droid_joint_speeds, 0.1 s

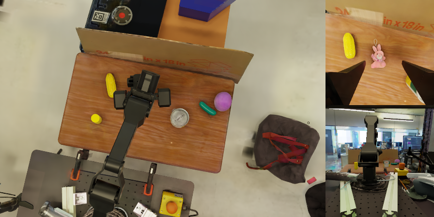R joints -6 132 108 -48 -7 -21, 518 -30 79, 31 9 -95, 28 -96 0, 86. Camera 321 -144 1379, 13 3 -99, 23 -97 0

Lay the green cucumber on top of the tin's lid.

[0.03, 0.05, 0.04, -0.01, -0.02, -0.07, 0.00]
